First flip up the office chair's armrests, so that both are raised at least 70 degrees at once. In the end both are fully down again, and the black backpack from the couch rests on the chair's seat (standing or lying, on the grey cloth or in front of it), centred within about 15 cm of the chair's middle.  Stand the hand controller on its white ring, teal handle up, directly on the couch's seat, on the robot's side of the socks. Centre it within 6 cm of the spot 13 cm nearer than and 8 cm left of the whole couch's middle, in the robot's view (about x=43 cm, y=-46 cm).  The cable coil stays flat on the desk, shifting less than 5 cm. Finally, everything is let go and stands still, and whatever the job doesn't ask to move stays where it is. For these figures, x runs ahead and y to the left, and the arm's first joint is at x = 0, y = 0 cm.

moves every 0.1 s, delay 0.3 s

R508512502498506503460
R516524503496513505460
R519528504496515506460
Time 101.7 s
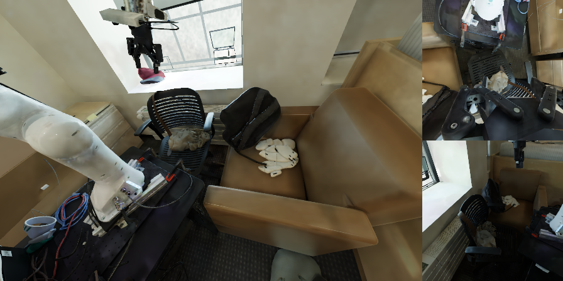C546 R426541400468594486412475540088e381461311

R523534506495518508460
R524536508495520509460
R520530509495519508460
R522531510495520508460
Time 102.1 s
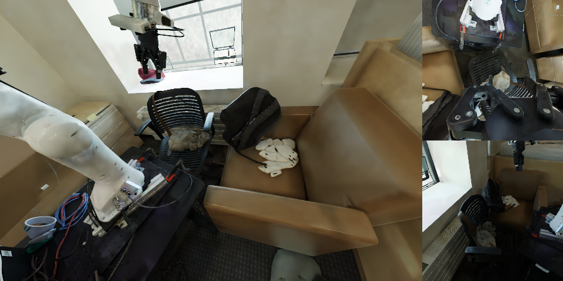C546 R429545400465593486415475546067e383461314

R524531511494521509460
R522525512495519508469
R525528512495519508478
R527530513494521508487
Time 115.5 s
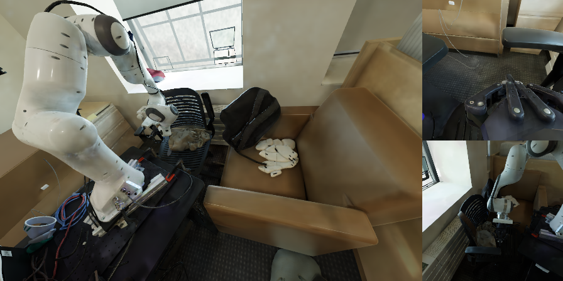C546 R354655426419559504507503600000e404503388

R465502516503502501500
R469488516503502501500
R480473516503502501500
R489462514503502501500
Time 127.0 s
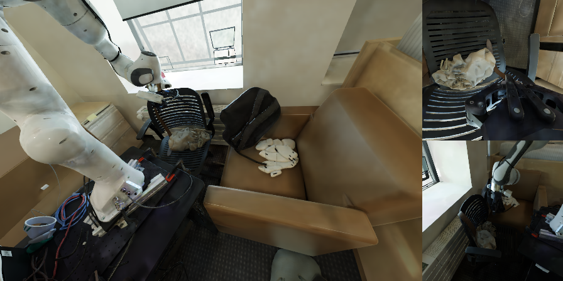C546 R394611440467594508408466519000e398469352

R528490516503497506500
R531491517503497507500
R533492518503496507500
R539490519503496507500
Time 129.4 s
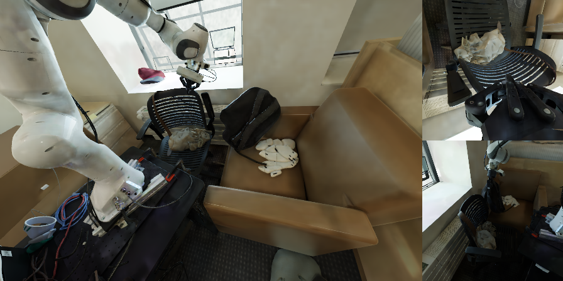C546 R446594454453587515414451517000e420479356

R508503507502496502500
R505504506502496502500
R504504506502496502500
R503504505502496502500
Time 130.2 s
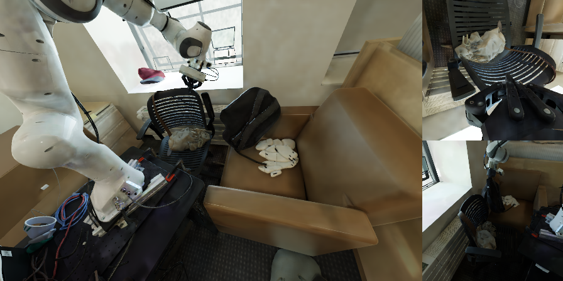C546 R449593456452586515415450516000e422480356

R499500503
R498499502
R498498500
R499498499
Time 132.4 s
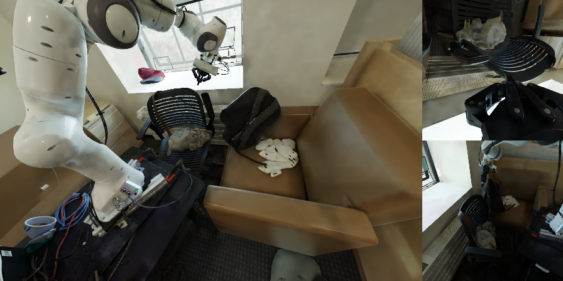C546 R463591471447583518417445508000e432497367

R514549507503494493500
R511542503503494493500
R508530488503494493500
R504519473502493494500
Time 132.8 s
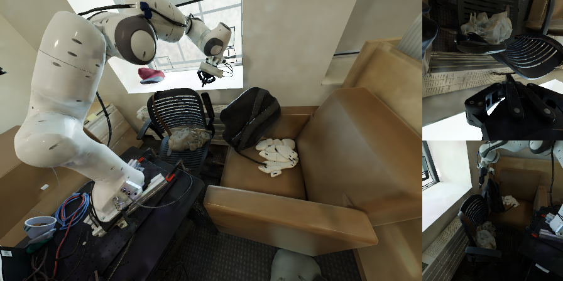C546 R468599477448583518416446505000e436507371

R503511467501494494500
R500506457501493494500
R498504450501492494500
R496503452501493494500
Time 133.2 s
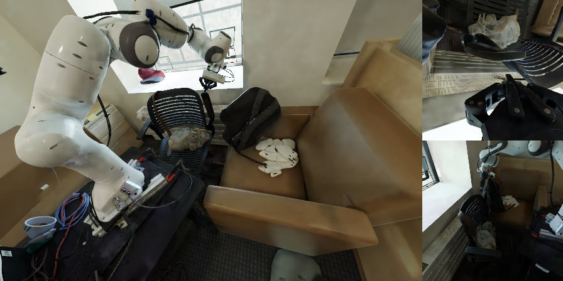C546 R470608474450585516413450499000e436509372

R495507449501491493500
R494511446501489492500
R494513449501489493500
R494517448502487492500
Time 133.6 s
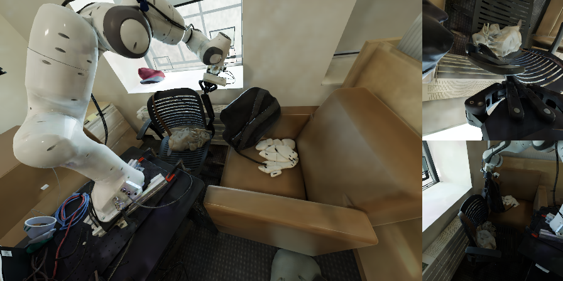C546 R470608463452587513412453492000e435501367

R495520448502486492500
R495520453502486492500
R495524454502485492500
R496527454503484491500
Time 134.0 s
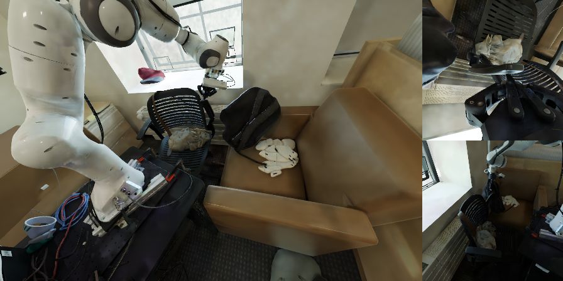C546 R469611451456589509411458482000e433494362

R496526459503485492500
R497529460504484492500
R497532461505482491500
R497530466505484492500
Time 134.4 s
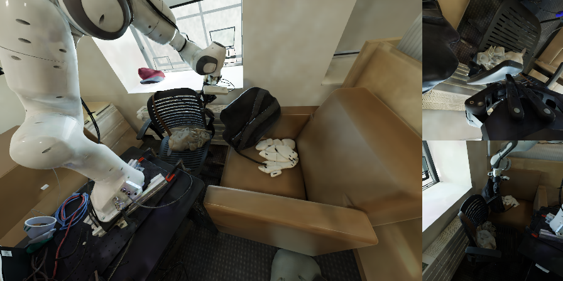C546 R468616441459591505412463470000e432490359

R497533468505483491500
R497535469506482491500
R498528476505485493500
R498530478505485493500
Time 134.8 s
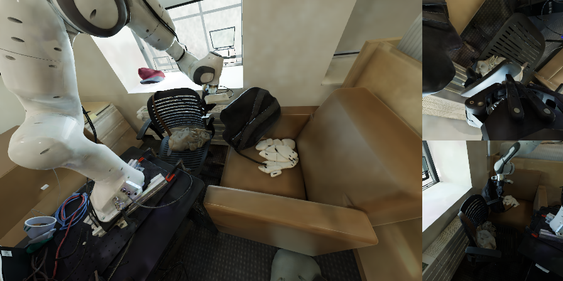C546 R468626429465594503416470454000e432488357

R499533481505485493500
R500534483505486493500
R499534485504487493500
R499530488503490494500
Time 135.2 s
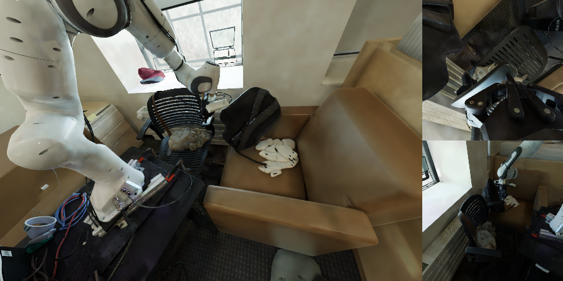C546 R467634422471596501422477441000e433488356

R500525491503492494500
R500521495503495496500
R500518498503496497500
R500517501502497498500
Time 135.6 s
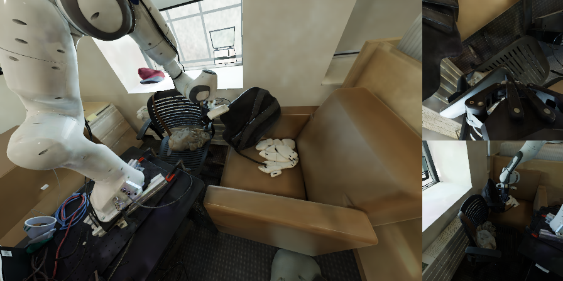C546 R467642417476597501428483433000e434490357

R500518502502497498500
R500515503502498498500
R501512504502498498500
R503492506500495496500
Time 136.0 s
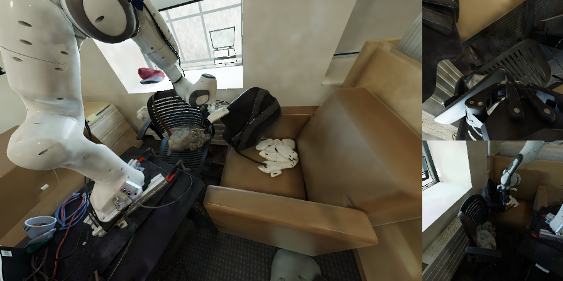C546 R467646415478597501429484431000e435492357

R506473508498492493500
R507456510496489491500
R506443510495489491500
R505437508494489491500
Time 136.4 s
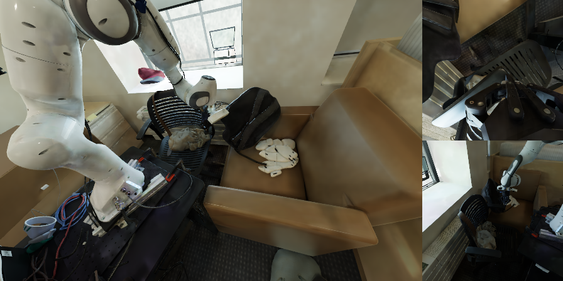C546 R467648415478598501430485430000e436493358

R505436506493490491500
R503455502495493493500
R500475499497497496500
R498493497498499498500
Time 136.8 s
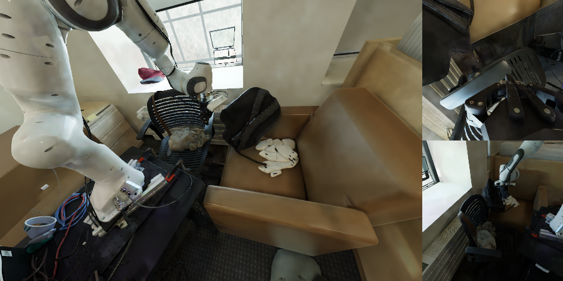C546 R470632419487599494439488422000e428485357

R498503495
R497506496
R497505498
R497504500
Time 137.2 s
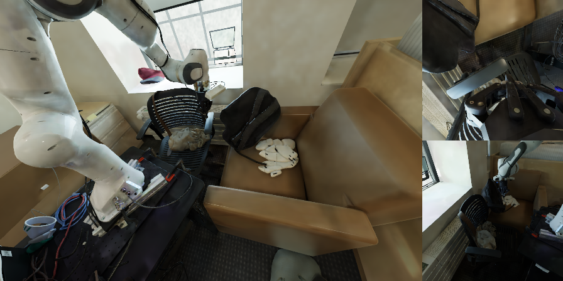C546 R471622420492599492442488420000e422479355

R498503502
R499502503
R500501503
R501501503
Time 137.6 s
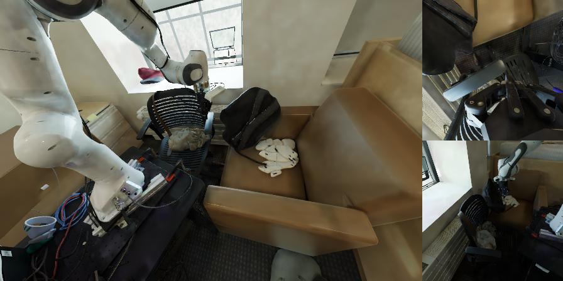C546 R471623418492599490442487420000e422479355

R501501503
R501501503
R501501502
hold
hold
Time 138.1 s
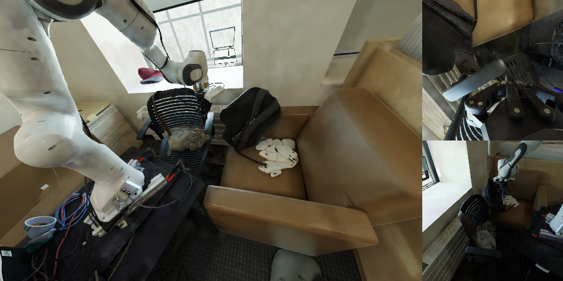C546 R470623418492599490442487420000e422479355

hold
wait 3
R511495509497496496540
R522489519494491492540
R523489521494491492540
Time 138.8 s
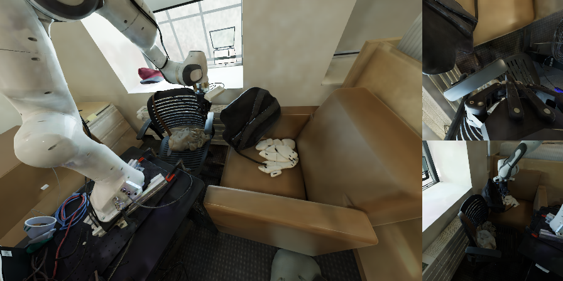C546 R470624419492599490442487420000e422480356

R526487525492489492540
R530487525490487491540
R528490520491489492540
R531490523490488491540
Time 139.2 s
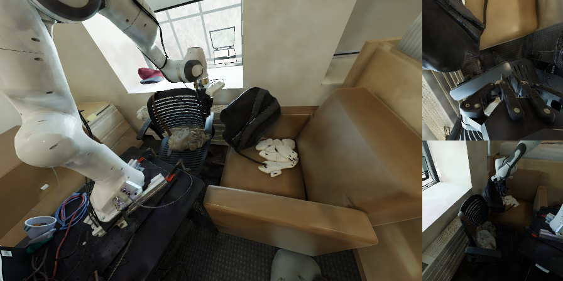C546 R475621422499599488446489416019e422480357

R533491525489487490540
R529492521490489491534
R531494525490489491526
R534495527489488490517
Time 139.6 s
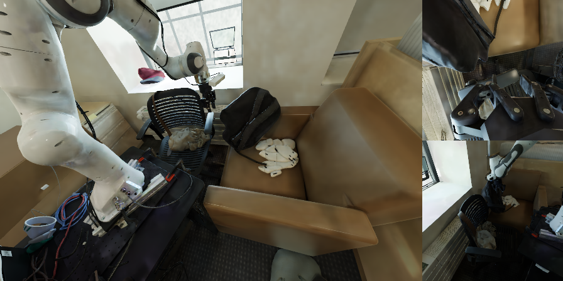C546 R483617430512598482458488410057e422484362

R532496524490489491509
R534499527490489491500
R536501529490489492500
R539502532490488491500
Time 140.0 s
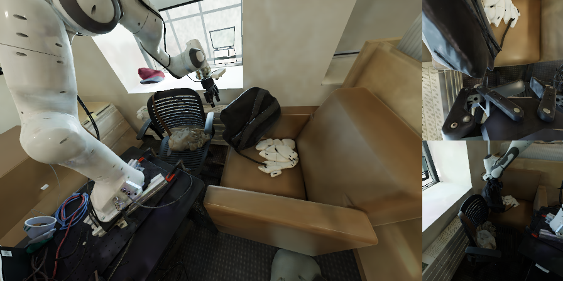C546 R491615438524594477467485407087e422489368

R541504535489487491500
R541506536489486491500
R538507535489487492500
R530506528491490494500
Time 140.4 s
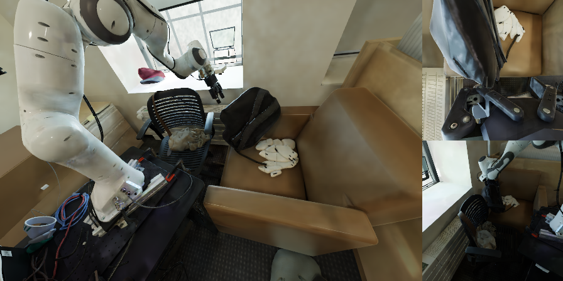C546 R500615446535590474474482405087e423497374

R526505525492491495500
R524503522492492496500
R522500519493492496500
R519500517493493496500
